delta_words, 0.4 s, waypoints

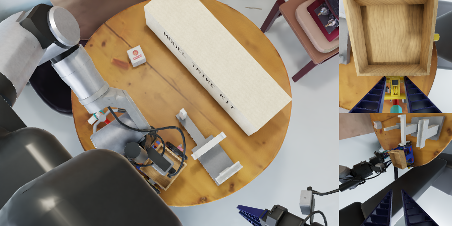R 169 1035 -61, -70 58 43, 31 78 -55, 21. L -74 1218 90, 13 99 -10, -63 1 -77, 35. Camera 1312, 0 99 16, 100 0 0

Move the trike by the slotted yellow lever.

R right 0 open 1 L left 1 open 15
